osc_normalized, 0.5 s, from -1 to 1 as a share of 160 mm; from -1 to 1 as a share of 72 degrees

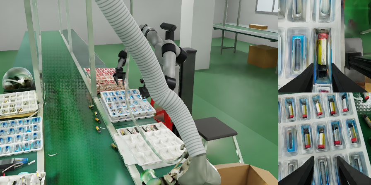R 291 -178 209, 9 61 -79, 99 -17 -2, 34. L 141 -74 128, -2 -52 -86, -100 4 0, 25. Camera 819 1706 864, -32 -88 -34, -94 34 0

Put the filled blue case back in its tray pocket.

[-0.003, 0.003, 0.001, 0.000, 0.000, 0.000, 0.22, -0.001, 0.001, -0.005, 0.000, 0.000, 0.000, 1.00]
